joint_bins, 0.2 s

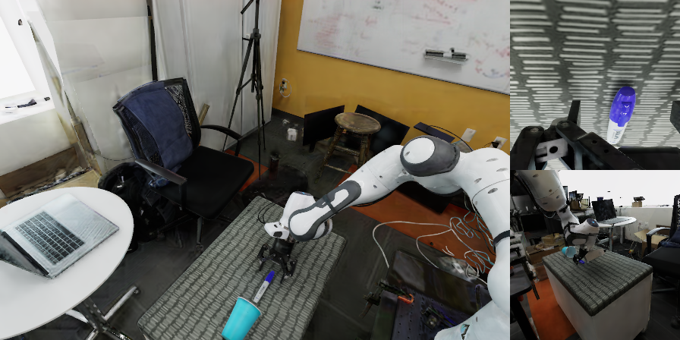R joints -56 76 38 -102 -23 151 -107, 536 -39 16, -1 55 -84, -100 0 1, 86. Camera 360 471 951, 38 -68 -62, -85 -52 6

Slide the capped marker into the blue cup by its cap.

128 128 128 128 128 128 128 127
